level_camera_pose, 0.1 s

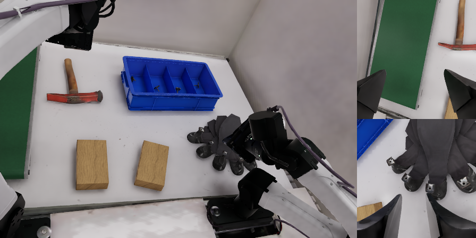R 354 593 539, -2 61 80, 88 38 -27, 36. L -174 407 565, -50 57 65, 86 27 43, 87. Camera 715, 22 69 69, 95 -30 0
R588648385498561580588538473036 L456602391450557565586527543087

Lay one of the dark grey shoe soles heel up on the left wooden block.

R588649385498559580589539474036
